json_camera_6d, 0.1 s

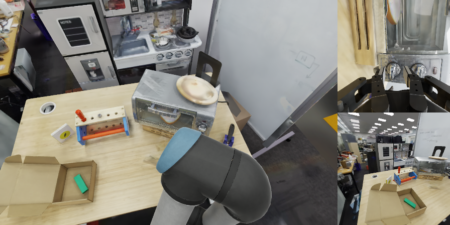R 117 142 833, 26 -55 79, 12 -80 -59, 34. Camera 914, 0 -55 -84
{"arm": {"position": [0.117, 0.142, 0.833], "rotation": [-0.958, -0.248, 0.145, 0.116, -0.796, -0.595], "gripper": 0.034}}

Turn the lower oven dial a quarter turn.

{"arm": {"position": [0.134, 0.157, 0.830], "rotation": [-0.958, -0.242, 0.155, 0.101, -0.788, -0.607], "gripper": 0.034}}
